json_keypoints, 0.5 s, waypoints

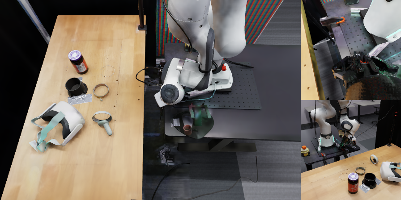R 128 96 12, -19 -50 -85, -94 34 1, 24. Camera 237 600 904, 3 -45 -89, -100 -6 -1
{"arm": {"points": [150.4, 156.2, 113.9, 148.3, 89.1, 12.1, 106.9, 103.9, 12.6]}}

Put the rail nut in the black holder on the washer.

{"arm": {"points": [181.8, 177.5, 187.9, 169.6, 114.6, 86.0, 150.8, 121.2, 86.1]}}
